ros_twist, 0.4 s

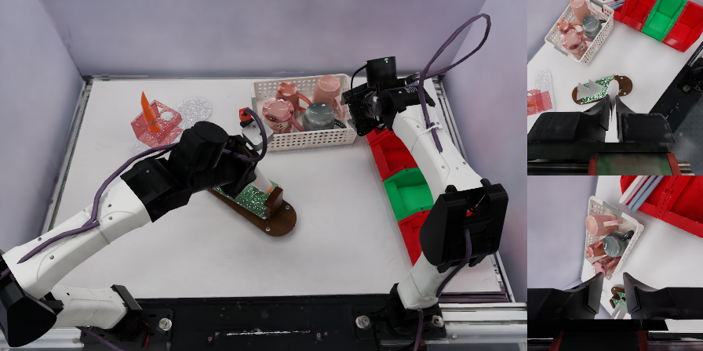R 446 -213 214, 65 -3 -76, -70 -39 -60, 38. L 250 24 255, 54 -64 -55, -78 -63 -3, 13. Camera -173 2 946, 52 -1 -86, -1 -100 0

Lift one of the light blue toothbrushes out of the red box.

right_twist: {linear: {x: 0.086, y: -0.067, z: -0.044}, angular: {x: 0.23, y: 0.14, z: -0.42}}
right_gripper: {position: 0.037}
left_twist: {linear: {x: 0.000, y: -0.001, z: 0.002}, angular: {x: 0.00, y: 0.00, z: -0.01}}
left_gripper: {position: 0.000}
